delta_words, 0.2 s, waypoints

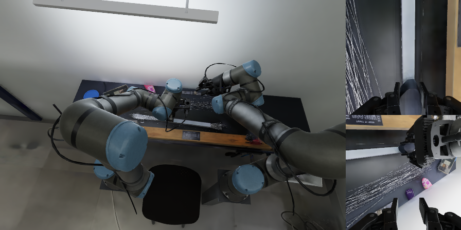R 162 819 604, -62 77 17, -74 -64 21, 39. L 12 974 526, 0 100 0, -14 0 -99, 36. Camera 1028, 1 87 49, 100 -2 0

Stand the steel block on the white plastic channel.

R right 0 close 1 L down 7 tipaway 0 close 36
